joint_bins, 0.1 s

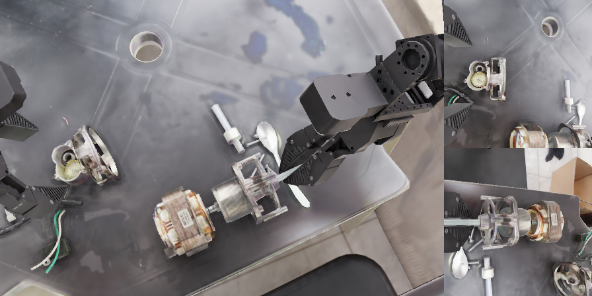R joints -69 -75 101 -131 -41 32 31, 272 -130 52, -8 53 -85, 100 -1 -10, 8. L joints -61 59 -72 -117 21 54 -55, 404 152 87, 2 -35 -94, -100 -7 0, 80. Camera 155 26 821, 23 -11 -97, -42 -91 0

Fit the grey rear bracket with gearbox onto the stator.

128 129 128 128 128 128 127 0 129 127 128 129 128 128 129 190
